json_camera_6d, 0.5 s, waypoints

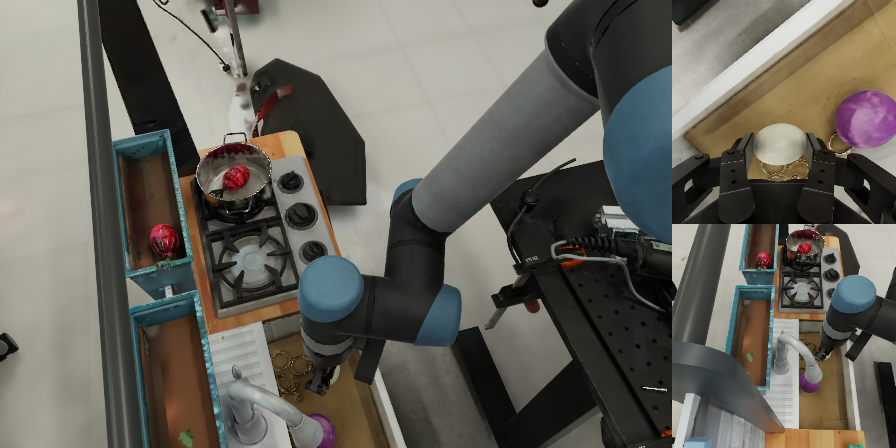R -12 230 884, -2 55 84, -34 78 -52, 45. Camera 952, 0 -55 -84
{"arm": {"position": [-0.012, 0.230, 0.884], "rotation": [0.940, 0.293, -0.176, -0.341, 0.782, -0.521], "gripper": 0.045}}

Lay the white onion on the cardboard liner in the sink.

{"arm": {"position": [-0.010, 0.242, 0.908], "rotation": [0.940, 0.293, -0.176, -0.342, 0.782, -0.521], "gripper": 0.005}}
